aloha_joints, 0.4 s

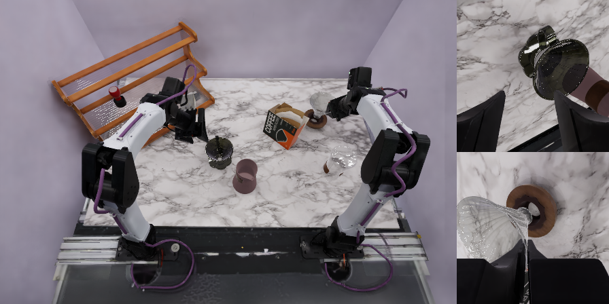R joints -9 109 89 -37 6 64, 475 -364 118, 52 -19 -84, -84 -31 -45, 5. L joints -15 102 83 -48 22 -13, 355 141 125, 26 -45 -86, -17 -89 41, 59. Camera -112 44 852, 49 -1 -87, -1 -100 0
[-0.259, 1.777, 1.454, -0.837, 0.385, -0.225, 0.66, -0.158, 1.897, 1.552, -0.638, 0.106, 1.114, 0.05]

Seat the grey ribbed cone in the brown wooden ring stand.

[-0.259, 1.777, 1.454, -0.837, 0.384, -0.225, 0.67, -0.159, 1.908, 1.489, -0.566, 0.099, 1.116, 0.00]
